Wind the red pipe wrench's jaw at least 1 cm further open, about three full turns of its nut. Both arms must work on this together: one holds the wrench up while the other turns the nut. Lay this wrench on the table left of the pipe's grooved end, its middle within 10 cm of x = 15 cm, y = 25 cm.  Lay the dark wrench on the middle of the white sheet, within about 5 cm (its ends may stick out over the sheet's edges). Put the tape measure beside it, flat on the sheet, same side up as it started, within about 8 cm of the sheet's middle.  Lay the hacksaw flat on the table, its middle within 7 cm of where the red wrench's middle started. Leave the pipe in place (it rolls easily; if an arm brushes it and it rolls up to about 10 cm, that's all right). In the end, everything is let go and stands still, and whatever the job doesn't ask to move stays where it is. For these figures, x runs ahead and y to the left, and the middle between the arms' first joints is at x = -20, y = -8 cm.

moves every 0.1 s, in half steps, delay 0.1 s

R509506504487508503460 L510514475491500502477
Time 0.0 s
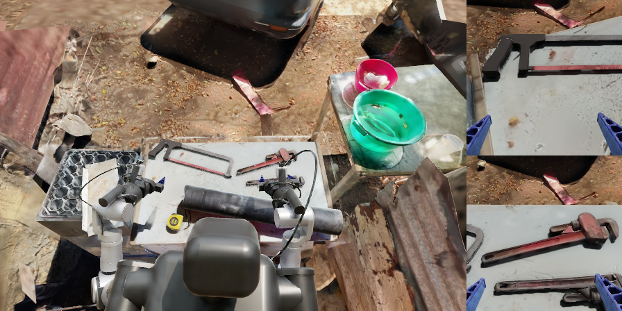C563 R547756356490556582599504509104e554752252 L414762358523560576596500471103e398745246

R518512510474516505460 L519526451482502506477
R525508518470520506470e536476586 L528532439478504507486
R523510517470520506489e547468582 L526530440478502507500
R523514515472520504500 L526532440478502507500
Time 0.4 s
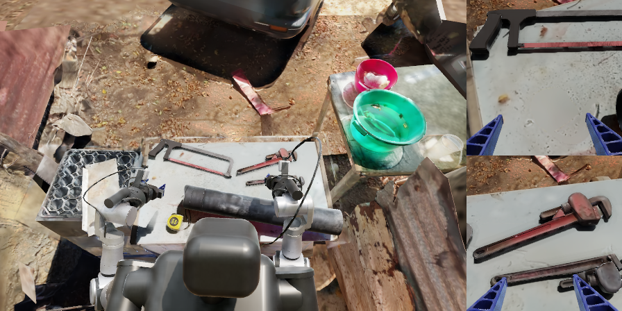C563 R552759357498572570599509494061e556749264 L418768347521572567595500470081e398744245

R517518514474522506500 L526530440480504508500
R518520510476526507500e519470551 L526532438480502508500
R516522510478530507500e544466543 L526532438478502507500
R515526507481530504500 L528530439478504507500
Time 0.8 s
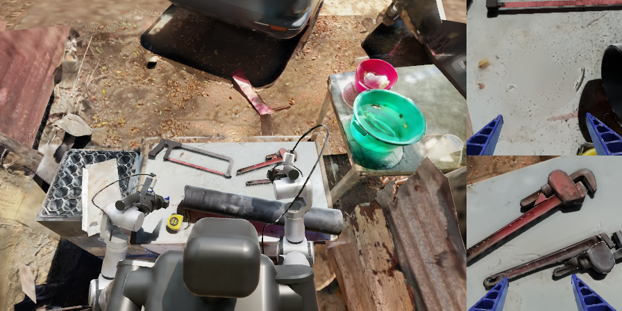C563 R555763359505583556596512473061e561743275 L423774335518582554595500469081e397744243

R513528507485530505500 L526530440478502507500e478484499
R511530505487532505500 L526530440478502507500e471480502
R511530505487534505500e515478524 L524532438478504507500
R509530504488532506500 L526532438478504507500
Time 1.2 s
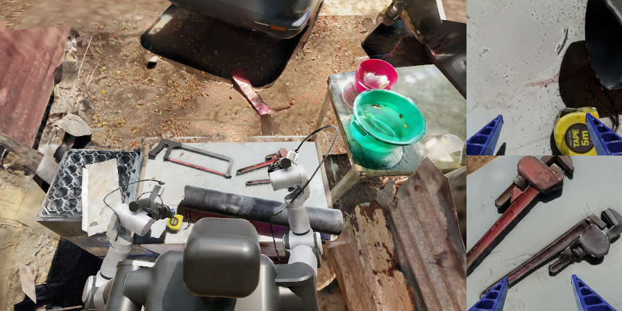C563 R558769360514588545586512450061e566738281 L427780322514590540595500468081e393742244

R509530504488532506500 L526530438480504508500e479484512
R508532502488534506500 L528530441480504508500e472478516
R507530504488534506500 L526530440478504507500
R505532503490534506500 L518518465487502503500
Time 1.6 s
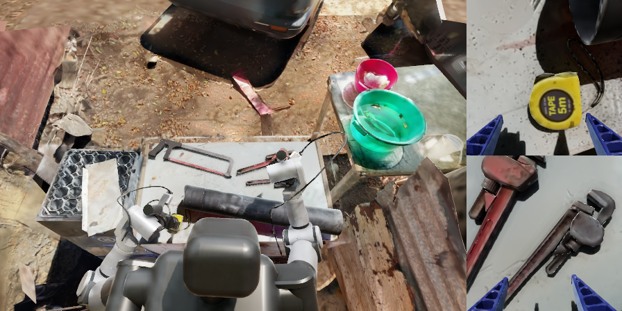C563 R560775361520592534570511430061e564736285 L432787310509596525594500466081e390739246

R505532503490534506500 L508504490e475478513
R508532502490536506500 Le464468516
R507530504490536506500e496478526
R507530504488534508500e500474527
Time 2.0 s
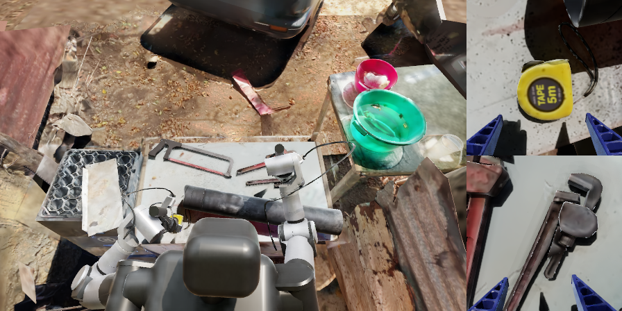C563 R561782362522595522549509413061e561733289 L433787309508597524594500466081e387736248

R512528503488534506500 Le474474515
R506518501493520503500 Le463462518
R502516502495518503500
R503518503495522505500
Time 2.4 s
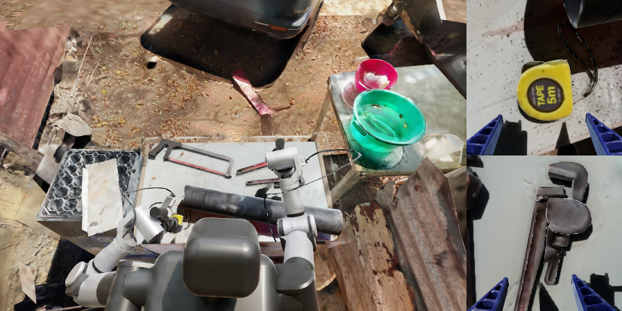C563 R563786362523596513532505405061e560729293 L433787309509597524594500466081e383732250

R503518503493522505500e502478519 Le474468517
R502510500496512501500e508482512 Le469460520
R506506501498508500500
R504510501498512502500
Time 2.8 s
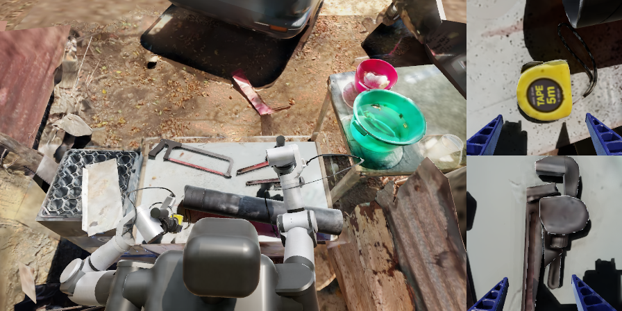C563 R563789362522597507522502402061e559726296 L433787309509597524594500466081e381729252

R504512501495514503500
R502512502495514503500 Le478468518
R502512502495514503500 Le478466518
R500508500498508502500
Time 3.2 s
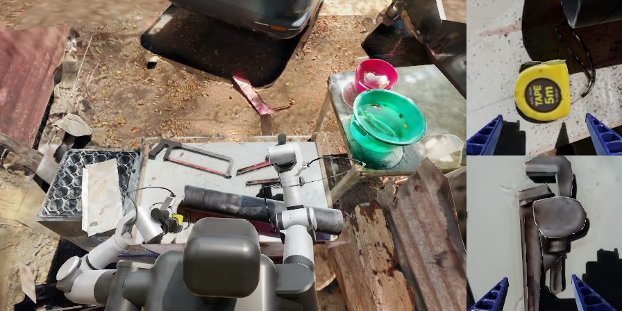C563 R564791363521598502512499401061e559724298 L433787309509597524594500466081e379727253

hold
Re508496500
Re508496500
R504498501
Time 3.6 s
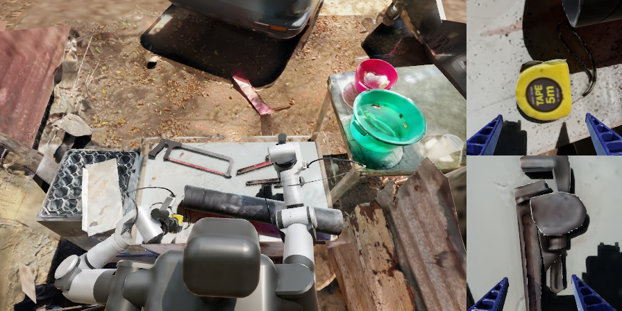C563 R564792363521598501510499401061e558723299 L433787308509597524594500466081e378726254

hold
hold
hold
hold
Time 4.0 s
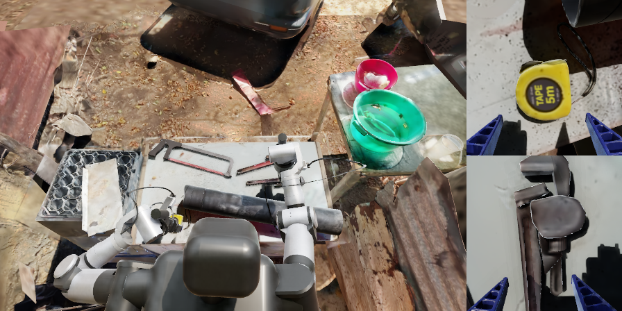C563 R564792363521598501511499401061e559723299 L433787309509597524594500466081e378725254

hold
hold
R502516500 L501516506500496500500
R502528498 L502530511500494500500
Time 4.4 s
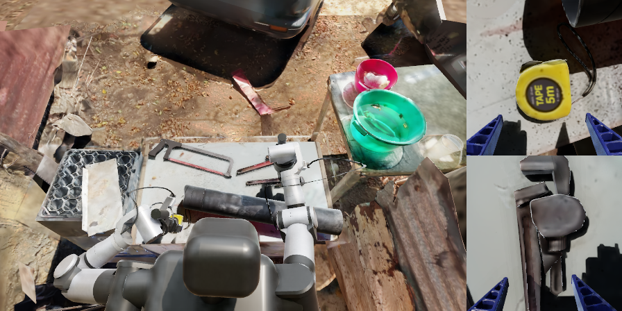C563 R564792363521598502511500401061e559723299 L433788309509597525594500467081e378726254

R503532495 L502534509500492500500
R501530494 L501528506500494500500
R501524494 L501522506498494500500e503502507
R501520494 L499518504e500498510
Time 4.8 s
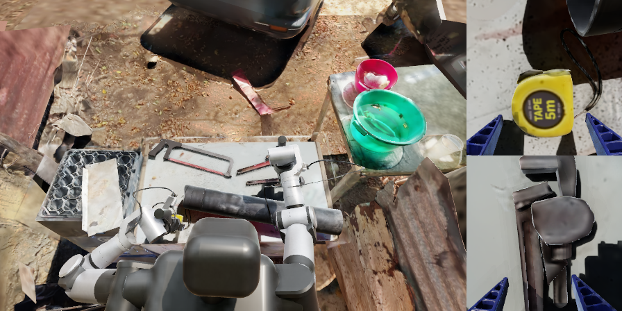C563 R565797363521598502510500401061e558723298 L434794311508597525596499471081e380728254

R501518496 L499514506
R499516496 L497514503500496502500
R499516496 L499514506
R501514496 L499514504
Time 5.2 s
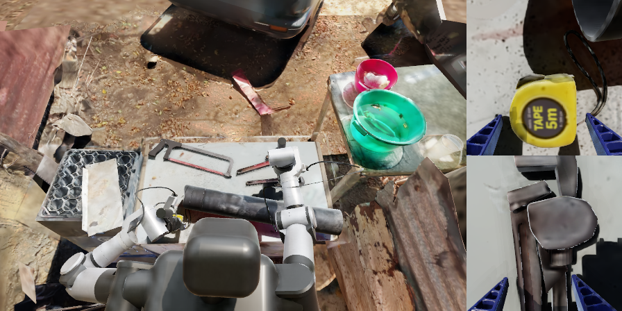C563 R565800363521598502510500401061e558723298 L434796311507597525596500473081e381728255

R501512496 L497510503500498500500
R499508496 L500506502
R499506496
R498504498 L498504500
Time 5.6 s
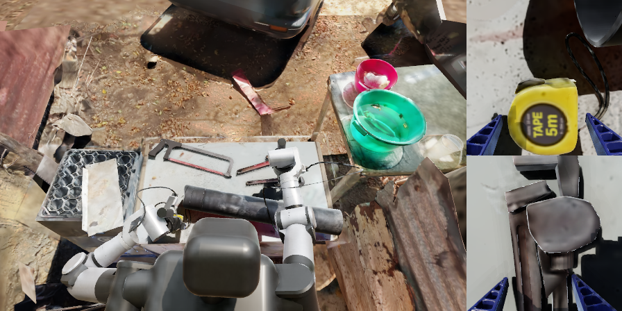C563 R565801363521598502510500401061e558723298 L434797312507597525596500473081e381729255

R498504498 L496502499
R499504496
Re508496500
Re508496502
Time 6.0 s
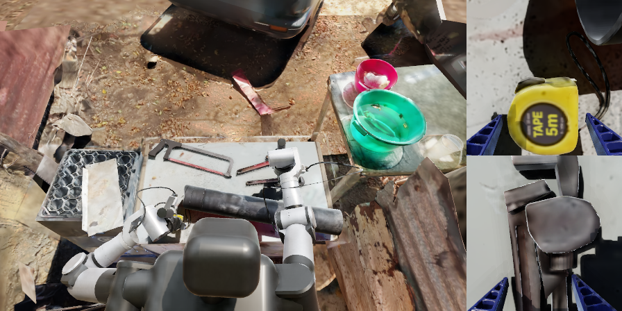C563 R564802362520598502511499401061e558723298 L434797312507597525596500474081e381729255

R506500501
hold
hold
hold
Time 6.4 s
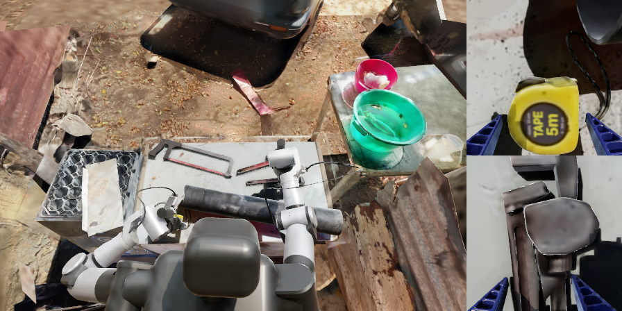C563 R565802362521598501511499401061e558723298 L434797312507597525596500474081e381729255

hold
hold
hold
hold
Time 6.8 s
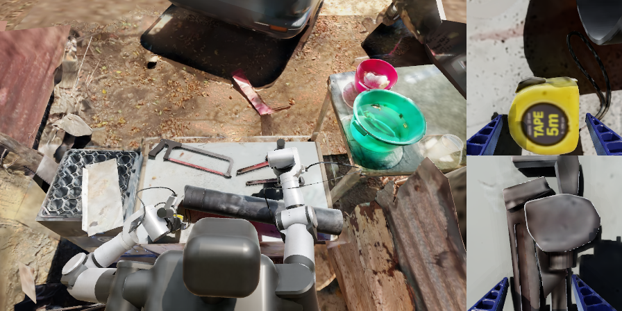C563 R565802363521598502511499401061e558723298 L434797312507597525596500474081e381729255

hold
R500500498500500500471 L500500500500500500467
R500500500500500500471 L500500500500500500467
R500500500500500500482 L500500500500500500479
R500500498500500500485 L500500500500500500485
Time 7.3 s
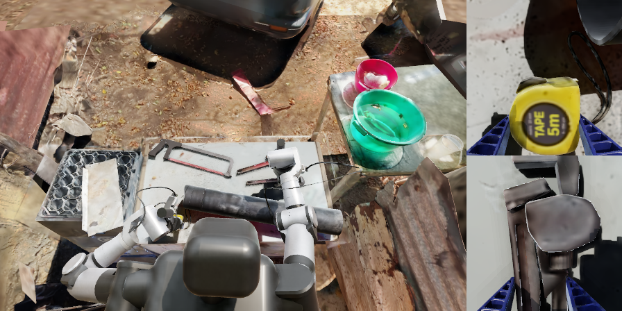C563 R565801363521598502511499401047e559723298 L434797312507597525596500474064e381729255

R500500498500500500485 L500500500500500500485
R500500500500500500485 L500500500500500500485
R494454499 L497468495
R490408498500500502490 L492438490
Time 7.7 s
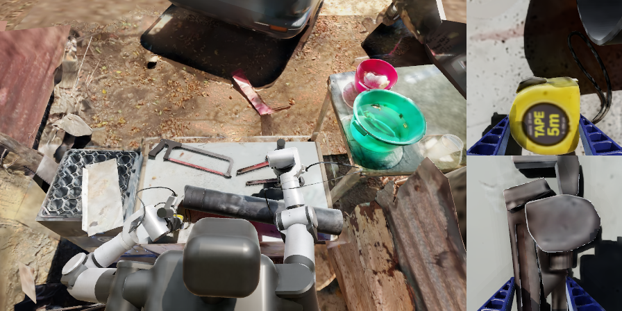C563 R564800360521598499510497401047e559722299 L433796311507597524597500474064e380728255

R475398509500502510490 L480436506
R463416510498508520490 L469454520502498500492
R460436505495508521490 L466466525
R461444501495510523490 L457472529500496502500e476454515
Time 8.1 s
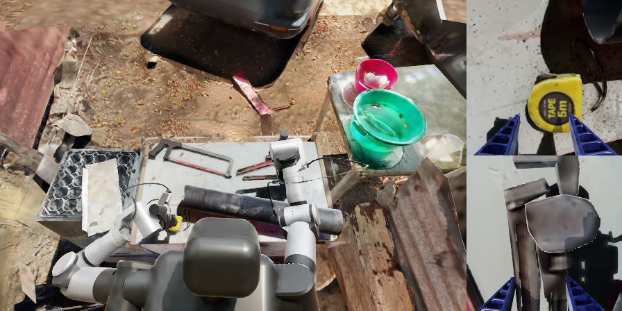C563 R558783361510599496507495400047e560719300 L428786313507597524597500475049e377722256

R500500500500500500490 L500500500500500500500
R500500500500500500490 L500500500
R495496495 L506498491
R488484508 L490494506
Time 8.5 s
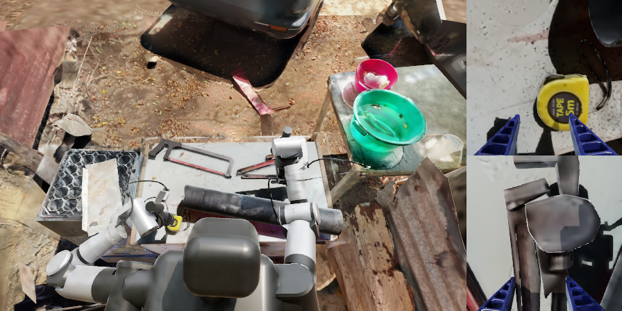C563 R556782359506600493505493400047e560718301 L426784315507597525597500474049e375719257

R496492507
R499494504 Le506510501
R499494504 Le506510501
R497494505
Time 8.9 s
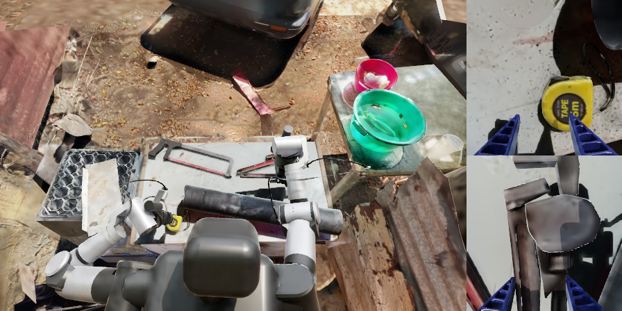C563 R556782360506600493505493400047e560717302 L426784314507597525597500474049e375719257

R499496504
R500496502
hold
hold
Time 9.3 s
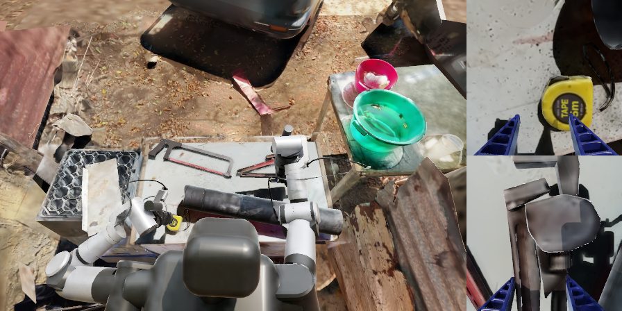C563 R556781360506600494505494400047e560717302 L426784314507597524597500474049e375719257

hold
hold
L513510489498500500530
L524518475498500500530
L531528470498502500518
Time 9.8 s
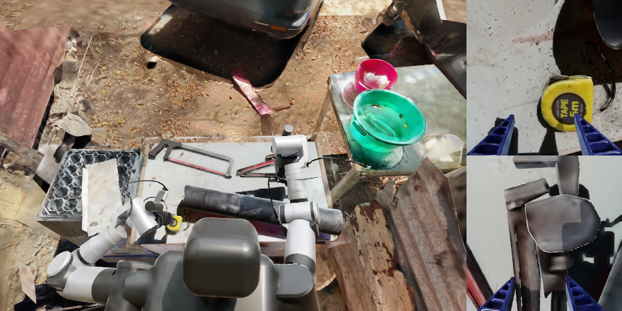C563 R556781360506600494505494400047e560717302 L428786313506597524597500475075e376721256

L530532474
L522536484
L513534495e504508499
L504532501e502504502
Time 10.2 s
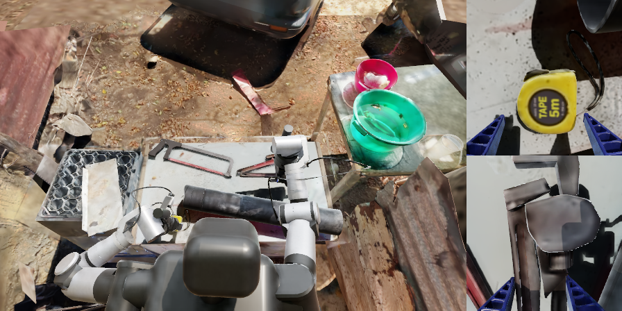C563 R556781360506600494505494400047e560717302 L432793310507597524597500474077e378725255

L502518502
L502514502
L503514505
L503514505
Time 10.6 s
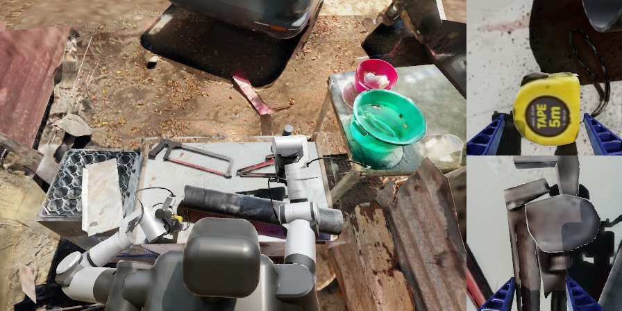C563 R556781360506600494505494400047e560717302 L432796310506597524597500474077e379726255

L503514503
L503514503
L503514503
L502512502
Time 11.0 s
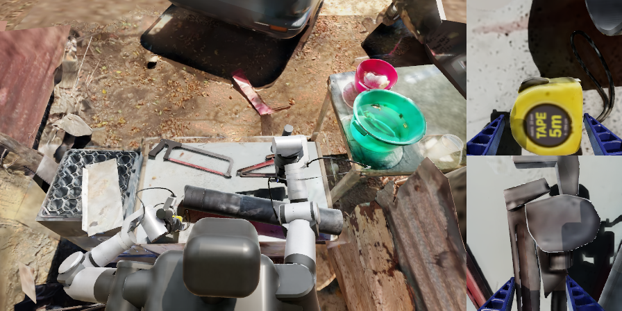C563 R556781360506600494505494400047e560717302 L433799311506597524597500474077e379727255

L502506502
hold
hold
hold
L502502500500500500471
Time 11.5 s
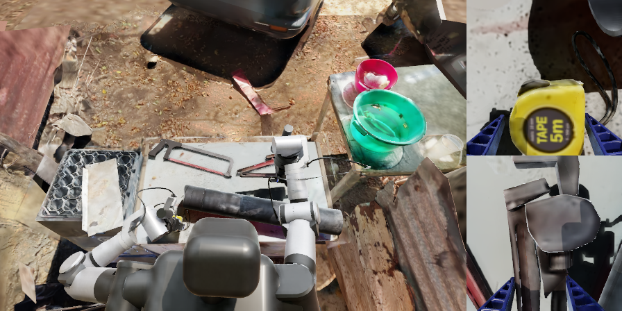C563 R556781360506600494505494400047e560717302 L433799311506597523597500474077e380727255

L502500500500500500471
L502500500500500500482
L500500500500500500485
L500500500500500500485
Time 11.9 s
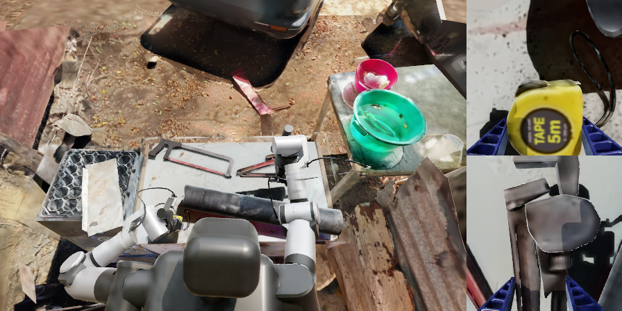C563 R556781360506600494505494400047e560715302 L433800311507597524597500474064e379726256

L500500500500500500485
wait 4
R474474505497506514490 L493464496
R447446507495512530490 L485426493
R441442507495512534490 L468426515
R457456499490510525490 L454450533502498500490
R467474493490508518490 L454468533
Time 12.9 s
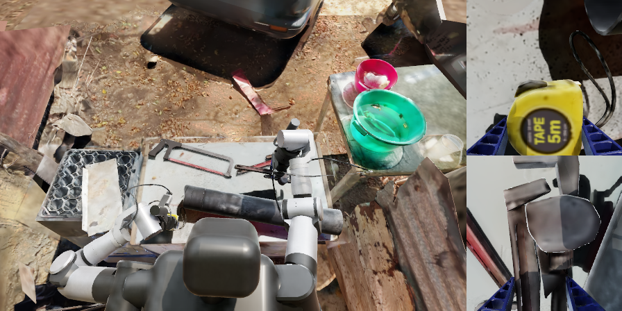C563 R545771360485598489498489401047e561710305 L427788313507597523597499474064e375720257

R464470496493508521490 L450476532500496502490
R460468495490510525490 L443480534498494502490
R464470496491508521490 L445484537499494504490
R460468495493508523490 L447484535500494502490
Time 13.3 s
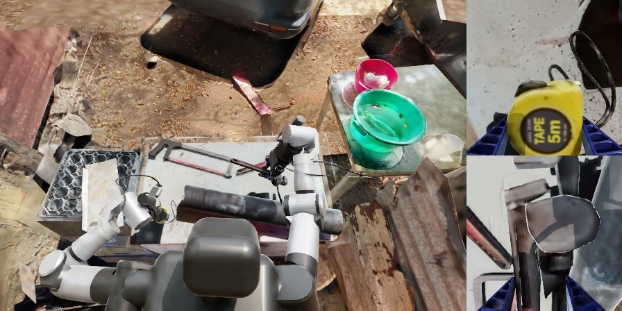C563 R538765359469594485495483402047e562705306 L417784319504598521597501477064e372714258

R456466494492510525490 L444480539498494502490
R464470496491508521490 L445482537498494502490
R462468496491508521490 L447482535498494502490
R454464496492510525490 L442482538498494502490
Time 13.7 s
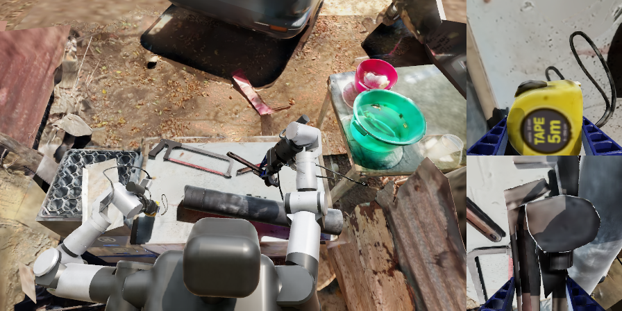C563 R530759358454587482491476403047e563703307 L407781325503598519598500480064e371710260

R460468495493508523490 L447482537499494504490
R464472494493508523490 L445482535499494504490
R458464495492510527490 L443480536498496502490
R460468495493508523490 L446482533498494502490
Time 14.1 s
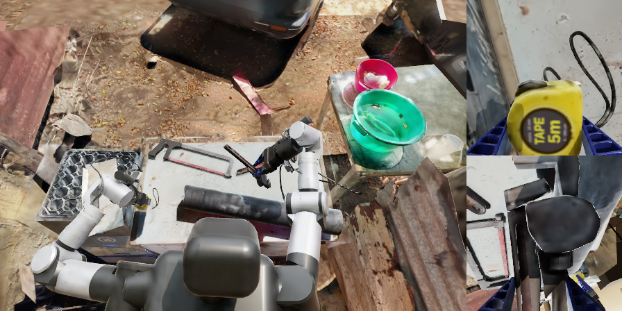C563 R522752357439577481489469406047e564703306 L396778332501598517599502483064e371707263

R460468495493508523490 L447482533500494502490
R454464494492508527490 L443480536498494502490
R456466494492506525490 L446482533498494502490
R458468495493508523490 L447484533498494502490
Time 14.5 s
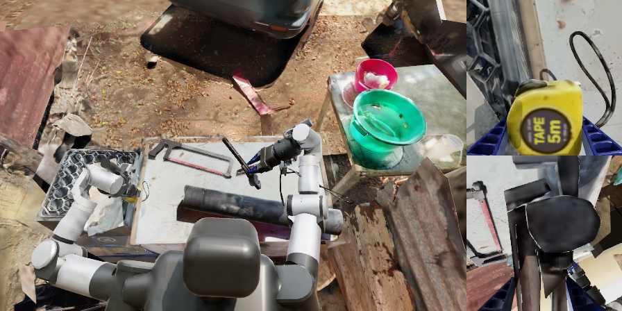C563 R515746356427565481489462408047e565707305 L385774339499599516599503487064e371705268

R454462494492510527490e516524485 L443484534496494501490
R458466495494508525490e518520485 L450484532498494502490
R464474494491506521490 L450484532498494502490
R456468494490508525490 L444486532498494502490
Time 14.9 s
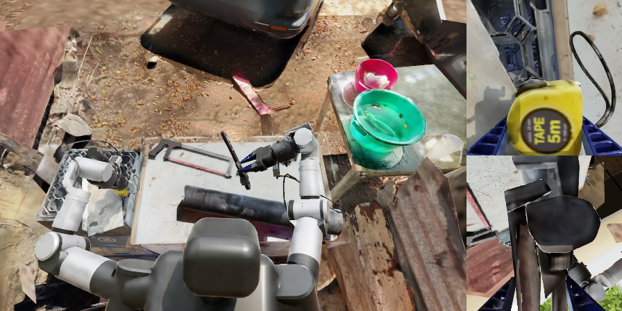C563 R507740355416552483490455412047e566712302 L374771345498599514599504490064e374703274

R456462496494508525490 L448486531498494502490
R460464495494508525490 L446496529498494502490
R458462495492508527490e509530479 L446504529498496502490
R458462495492508525490e511526480 L447506525498494502490
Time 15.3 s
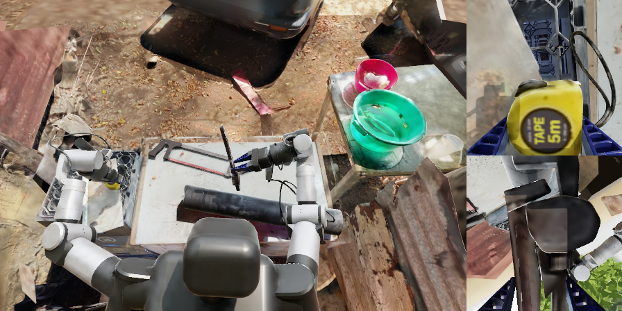C563 R498732355407535486493448415047e566718299 L363770351496599512600505493064e377702282

R479484495495504511490 L472502516
R482488496497504512490 L482512506
R478480497497504514490 L485524503
R478476497497504514490 L486526499
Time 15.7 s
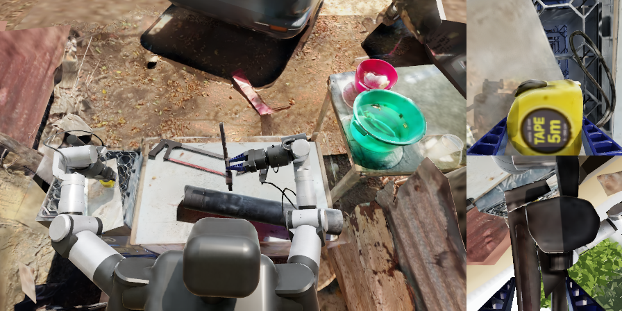C563 R495730354405528489494445417047e567722296 L358773353496599511600505494064e381701287

R482478500497504512490 L487520501
R484480498497502512490 L489514502
R486484499498502510490e507502495 L491512502
R488484499498502510490e509502496 L493510503
